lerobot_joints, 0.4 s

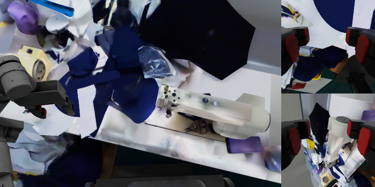R joints 158 30 120 115 142 -112 -48, 188 -496 359, 79 4 -61, -61 3 -79, 106. L joints -151 -63 132 -107 -71 129 -67, 396 417 83, -1 1 -100, 4 -100 -1, 106. Camera 69 55 1126, 37 -2 -93, -3 -100 1
{"right_j1.pos": 158.3, "right_j2.pos": 29.6, "right_j3.pos": 120.3, "right_j4.pos": 115.2, "right_j5.pos": 142.3, "right_j6.pos": -111.6, "right_j7.pos": -47.5, "right_grip.pos": 100, "left_j1.pos": -151.0, "left_j2.pos": -62.5, "left_j3.pos": 131.6, "left_j4.pos": -107.3, "left_j5.pos": -71.2, "left_j6.pos": 128.6, "left_j7.pos": -67.3, "left_grip.pos": 100}

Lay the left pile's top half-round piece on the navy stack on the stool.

{"right_j1.pos": 158.1, "right_j2.pos": 29.8, "right_j3.pos": 120.5, "right_j4.pos": 114.7, "right_j5.pos": 142.2, "right_j6.pos": -111.8, "right_j7.pos": -47.8, "right_grip.pos": 100, "left_j1.pos": -154.4, "left_j2.pos": -71.2, "left_j3.pos": 138.2, "left_j4.pos": -95.8, "left_j5.pos": -65.1, "left_j6.pos": 122.6, "left_j7.pos": -70.2, "left_grip.pos": 100}
